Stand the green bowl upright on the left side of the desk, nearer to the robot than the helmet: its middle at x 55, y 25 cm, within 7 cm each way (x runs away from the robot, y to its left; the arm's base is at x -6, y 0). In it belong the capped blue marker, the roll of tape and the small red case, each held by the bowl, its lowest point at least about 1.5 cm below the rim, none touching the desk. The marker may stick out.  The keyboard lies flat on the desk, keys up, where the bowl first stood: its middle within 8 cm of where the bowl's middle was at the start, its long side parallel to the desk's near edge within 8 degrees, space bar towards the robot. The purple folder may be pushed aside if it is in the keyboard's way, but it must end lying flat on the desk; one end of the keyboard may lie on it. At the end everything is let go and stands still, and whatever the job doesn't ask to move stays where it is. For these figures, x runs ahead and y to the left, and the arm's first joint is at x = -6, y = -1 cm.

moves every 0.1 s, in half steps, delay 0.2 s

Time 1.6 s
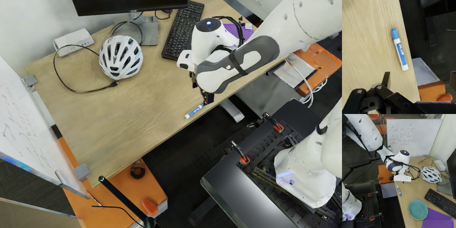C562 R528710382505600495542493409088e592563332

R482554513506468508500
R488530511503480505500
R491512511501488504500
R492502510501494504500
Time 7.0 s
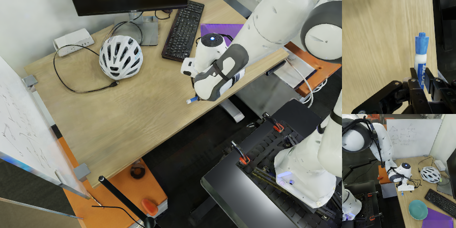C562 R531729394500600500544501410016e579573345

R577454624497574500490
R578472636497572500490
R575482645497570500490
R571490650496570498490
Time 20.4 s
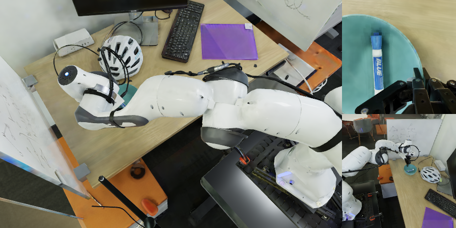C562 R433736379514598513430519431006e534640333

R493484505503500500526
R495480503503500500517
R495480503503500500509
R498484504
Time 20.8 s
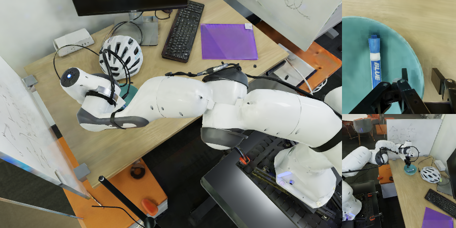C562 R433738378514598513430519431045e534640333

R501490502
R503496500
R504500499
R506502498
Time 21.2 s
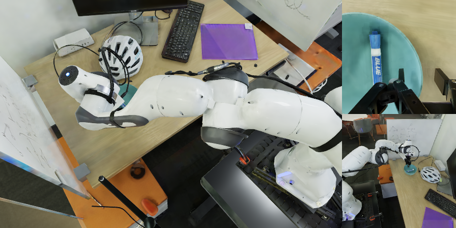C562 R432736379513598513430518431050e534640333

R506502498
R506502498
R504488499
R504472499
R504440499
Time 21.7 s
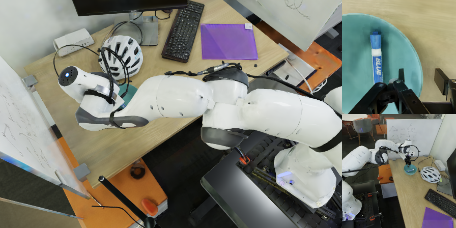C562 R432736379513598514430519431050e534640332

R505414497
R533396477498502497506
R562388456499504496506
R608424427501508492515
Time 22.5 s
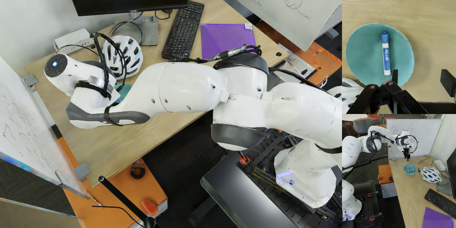C562 R432711373510598518428520433066e537615323

R783680395502496472500
R780694397503484476505
R761682398505476482500
R720658395506468491500
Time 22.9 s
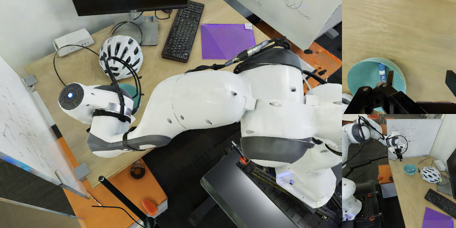C562 R449715351509597523430523432078e545597308

R660622391504460502500
R596598379499458513500
R559590376495460518500
R525596375492470523500
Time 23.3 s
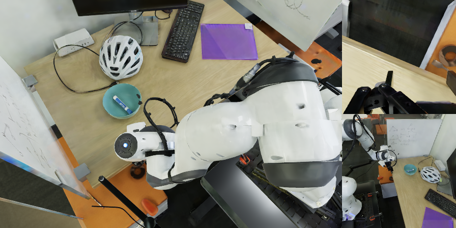C562 R482742336513595529445531423080e549594297

R503610378487478524500
R475622381481488525500
R452630382475496527500
R429628391469508529500
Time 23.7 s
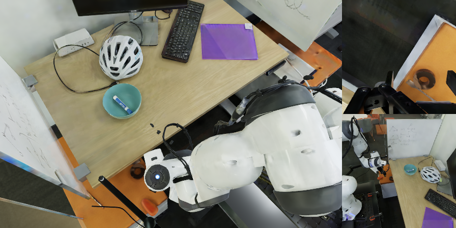C562 R490754318502596527455524414080e550596290

R412624398466516528500
R403610417467520526500
R403596431467522523500
R413574449472520519500
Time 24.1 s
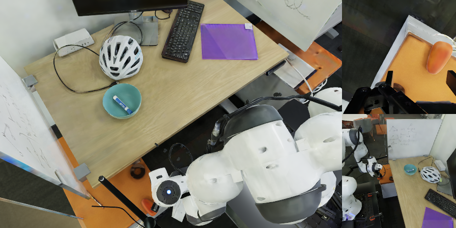C562 R488771299491599514455509411080e544609287

R423556463477518516500
R439538479485514513500
R452524487490512510500
R461514493494508509500
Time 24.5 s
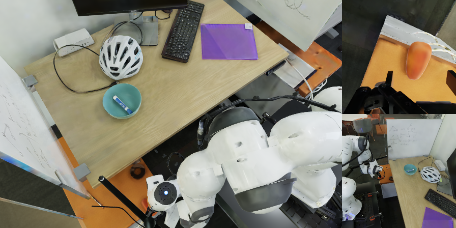C562 R480782290484599502448493415080e537621293

R468510496494508509500
R470508499495506506500
R473510499495506506500
R477510502496504505500
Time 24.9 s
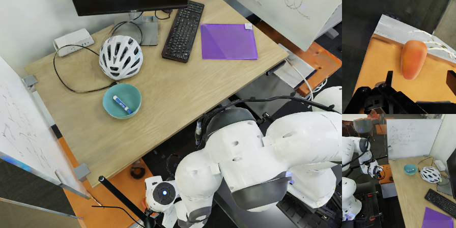C562 R478783288482598501446491416080e537624294

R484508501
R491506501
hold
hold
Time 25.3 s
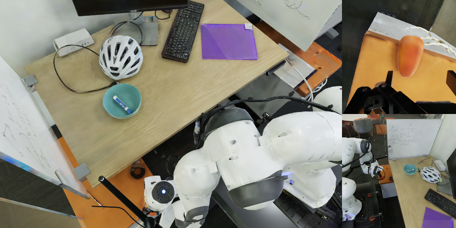C562 R475785289480598499444488418080e536626295

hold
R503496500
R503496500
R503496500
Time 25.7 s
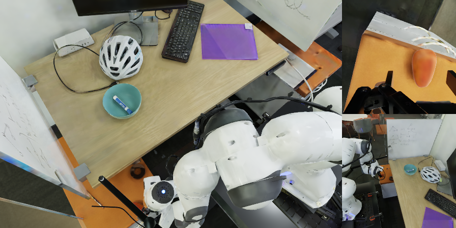C562 R474785288480598499444488418080e536627295

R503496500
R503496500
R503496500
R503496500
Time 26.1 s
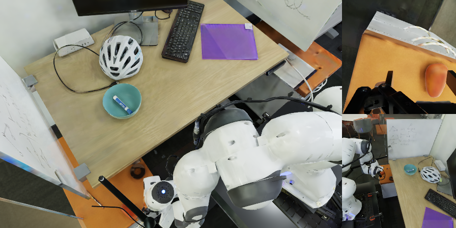C562 R474785288480598499445488417080e536627295

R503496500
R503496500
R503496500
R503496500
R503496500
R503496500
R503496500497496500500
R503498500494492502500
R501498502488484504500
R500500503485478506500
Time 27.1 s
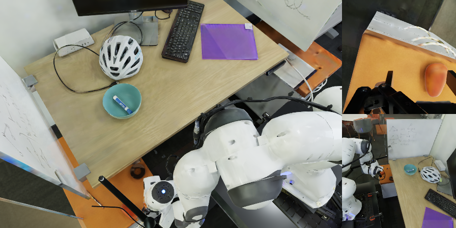C562 R474785288480598499445488417080e536626296

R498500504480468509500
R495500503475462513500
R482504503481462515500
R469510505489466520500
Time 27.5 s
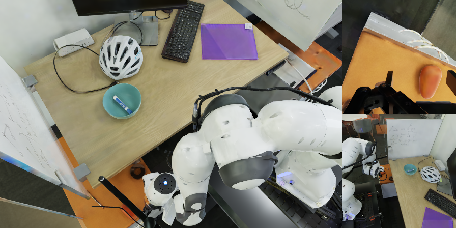C562 R474784288478597489456480412080e534626307

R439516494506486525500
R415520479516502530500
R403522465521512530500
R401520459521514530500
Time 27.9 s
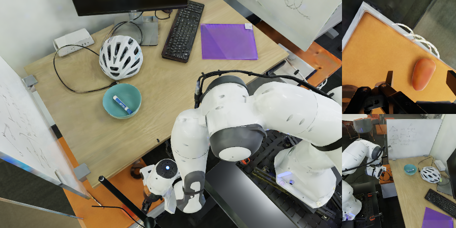C562 R470782291471594482470473409080e533628318

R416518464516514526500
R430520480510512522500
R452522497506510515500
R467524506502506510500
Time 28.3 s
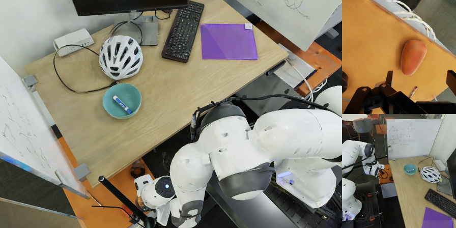C562 R459781285459591492468478408080e534632300

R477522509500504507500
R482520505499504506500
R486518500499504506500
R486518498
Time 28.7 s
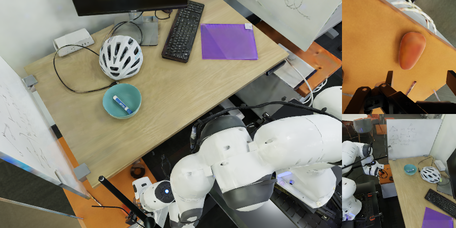C562 R456782286456590495467479408080e535635296

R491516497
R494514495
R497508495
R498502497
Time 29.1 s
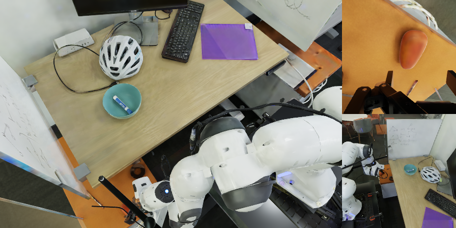C562 R454783286454589495466478409080e535638295

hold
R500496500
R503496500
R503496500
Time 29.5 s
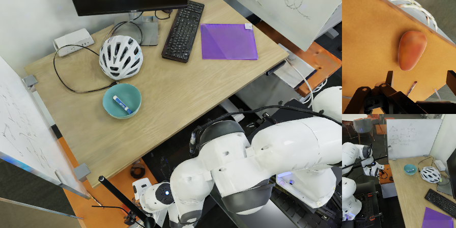C562 R454785285453588496466478409080e535639294

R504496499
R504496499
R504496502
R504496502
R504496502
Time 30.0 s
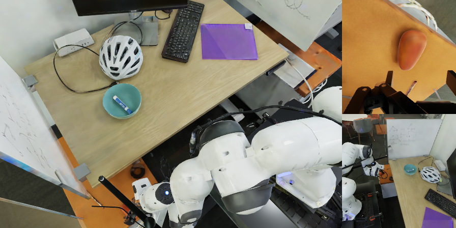C562 R453784285453588495466478409080e535639294

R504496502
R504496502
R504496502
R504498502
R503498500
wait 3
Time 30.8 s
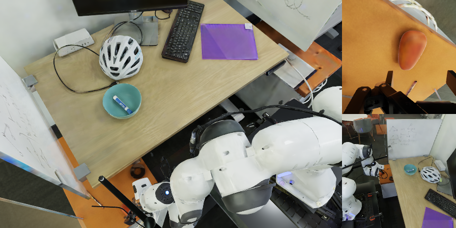C562 R454784286454588496466478408080e535639294

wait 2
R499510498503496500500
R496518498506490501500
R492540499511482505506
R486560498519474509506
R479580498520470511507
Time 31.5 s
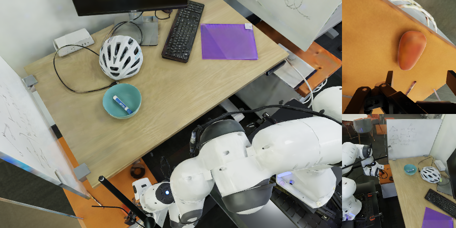C562 R454784285454589495467478408080e535639294

R472592491519470513500
R466586487515474514500
R465574488512480514500
R468552488508484511500
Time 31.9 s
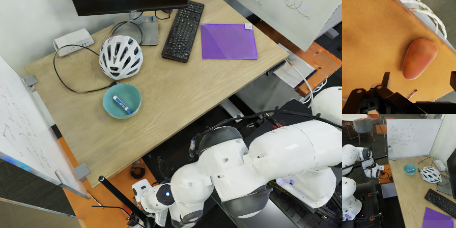C562 R454792286453588497478485404088e536647293

R473532489507488510500
R478520489506490508500
R483514490505492507500
R486512490505492507500
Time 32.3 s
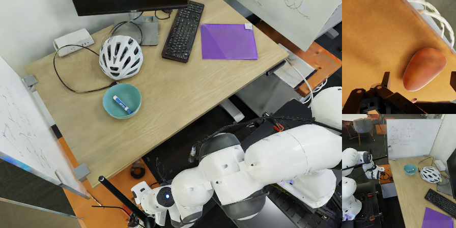C562 R452798286451587497482487402088e537655292

R490514492503494505500
R493514493503494505500
R495510496
R494506499
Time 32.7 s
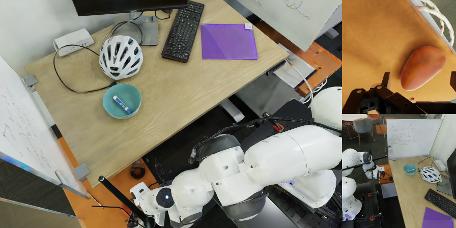C562 R451799285450587497485488402088e537657292

R496500501
R497496502
R498494501
R501496502
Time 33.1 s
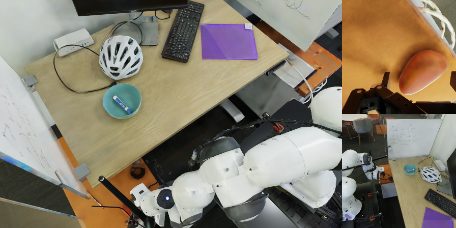C562 R450801285449586497487488402088e538659291

R503496500
R503498500
R503498500
R504498499
R504498499
R503498500
R503498500
R503498500
R503498500
R503498500
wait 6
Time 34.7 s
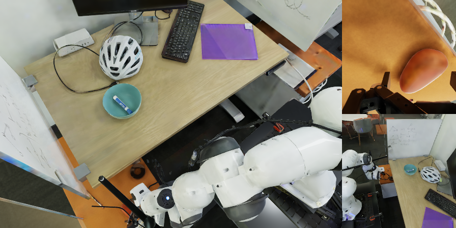C562 R450800285449586497486488402088e538659291

hold
hold
hold
hold
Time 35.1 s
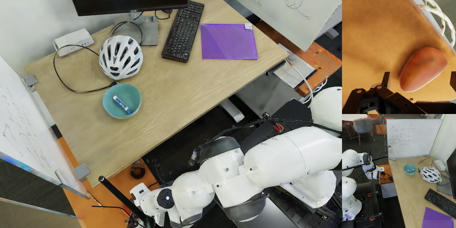C562 R450800285449586497486488402088e538659291

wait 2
R500500500500500500460
R500500500500500500460
R500500500500500500460
R500500500500500500460
R500500500500500500460
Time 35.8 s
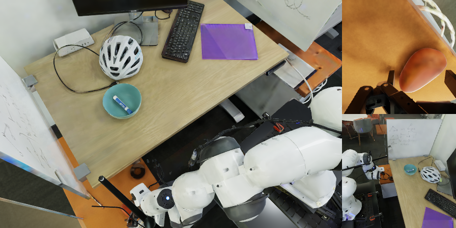C562 R450800285449586497486488402072e538659291

R500500500500500500460
R501502502500500500460
R501502502500502500460
R501502502500502500460
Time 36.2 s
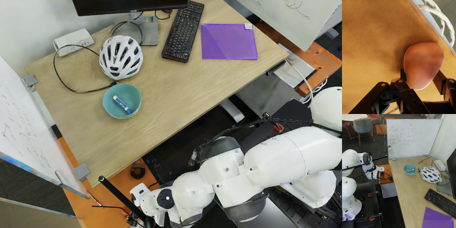C562 R450800285449586497486488402045e538659291

R500502500500500500460
hold
hold
hold
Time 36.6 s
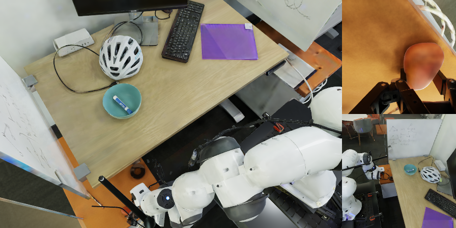C562 R450800285449586497486488402045e538658291

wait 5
R505488504
R509474506
R526448516498502494490
R539422524499504488490
R566396542495508472490
R589376555493510456490
R608358571493512444490
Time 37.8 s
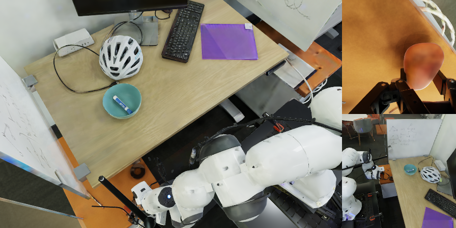C562 R453796287451587498484489402045e537652292

R614338584492512440490
R602320587493512449490
R586310589495512457490
R562308586497510471490
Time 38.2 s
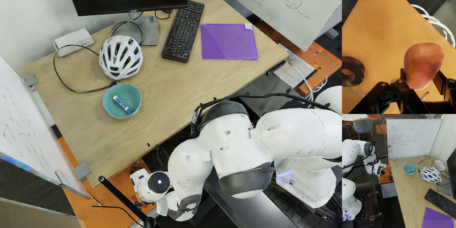C562 R463780296472596498475490404045e535626303

R544312584500508478490
R522316584501508487490
R506320589503510493490
R489330600506512501490
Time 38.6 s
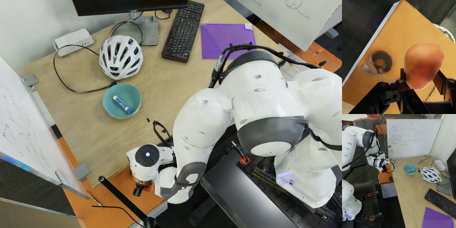C562 R469754309487599497468493405045e543600316

R477340611506516505490
R467360628507520510490
R459378643509524513490
R449402658511528519490
